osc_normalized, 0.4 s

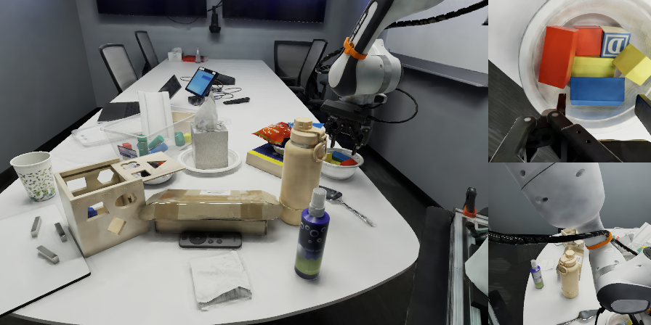R 414 -351 77, 5 -8 -100, 99 -11 6, 72. Camera 189 568 450, 50 -75 -44, -82 -57 3

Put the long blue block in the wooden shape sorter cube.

[0.003, -0.008, -0.031, 0.000, 0.000, 0.000, -0.62]
